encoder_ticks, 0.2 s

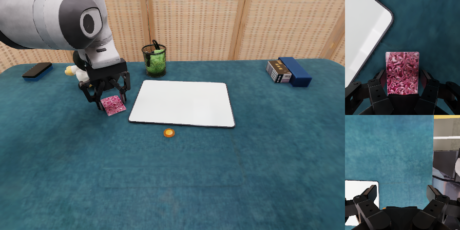R joints 1 -40 -1 -153 -1 113 45, 337 -255 310, 2 1 -100, -100 0 -2, 85. L joints -3 29 -1 -125 1 154 95, 554 205 14, 0 0 -100, -57 82 0, 60. Camera 107 -14 368, 75 5 -66, 6 -100 -1
2055,1589,2035,310,2042,3339,2558,85,2009,2376,2037,625,2063,3796,3124,60

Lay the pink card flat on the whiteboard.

2055,1589,2035,310,2042,3339,2558,85,2009,2376,2036,627,2064,3796,3121,54
